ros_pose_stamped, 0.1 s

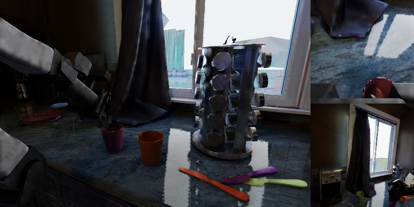R 280 64 88, 73 4 -68, 10 -99 6, 28. Camera -81 -337 297, 85 46 -26, 47 -88 -2
pose: {position: {x: 0.2803, y: 0.0637, z: 0.0876}, orientation: {x: 0.916, y: 0.059, z: 0.397, w: 0.005}}
gripper: {position: 0.0284}

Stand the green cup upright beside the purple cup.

pose: {position: {x: 0.2900, y: 0.0694, z: 0.1226}, orientation: {x: 0.907, y: 0.059, z: 0.417, w: -0.003}}
